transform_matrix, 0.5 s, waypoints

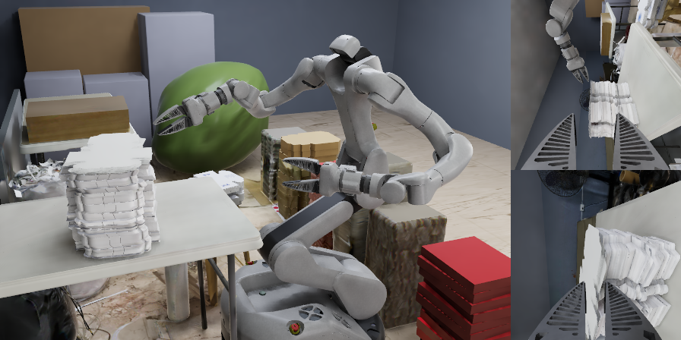R 670 -126 316, 93 19 -32, -31 -7 -95, 33. L 339 263 240, 72 -70 0, 0 0 -100, 69. Camera 965 1687 814, -32 -88 -34, -94 34 0
right matrix: 0.201 -0.313 0.928 0.670 -0.980 -0.068 0.189 -0.126 0.004 -0.947 -0.320 0.316; gripper: 0.033
left matrix: -0.696 0.000 0.718 0.339 -0.718 0.000 -0.696 0.263 0.000 -1.000 0.000 0.240; gripper: 0.069

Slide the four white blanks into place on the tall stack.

right matrix: 0.176 -0.204 0.963 0.676 -0.984 -0.040 0.171 -0.134 0.004 -0.978 -0.208 0.307; gripper: 0.028
left matrix: -0.695 0.000 0.719 0.339 -0.719 0.000 -0.695 0.263 0.001 -1.000 0.000 0.240; gripper: 0.070
